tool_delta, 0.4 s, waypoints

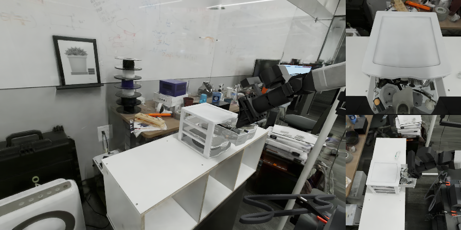R 288 260 594, -48 66 58, 76 -1 65, 31. Camera 430, 3 37 93, 100 -8 0

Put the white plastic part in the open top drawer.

R512498519501509498485
